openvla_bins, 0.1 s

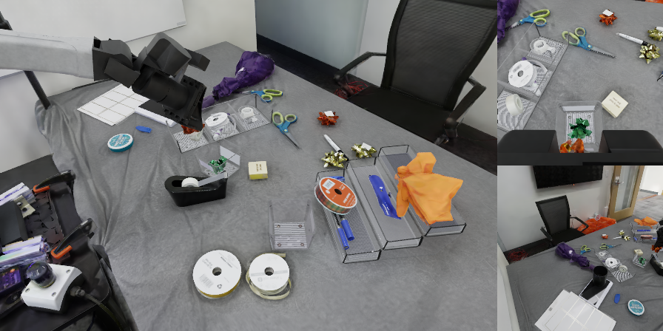R -125 -94 776, 52 16 84, 73 43 -53, 9. Camera 624, -6 -74 -67

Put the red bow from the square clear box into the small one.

135 126 138 130 128 126 23
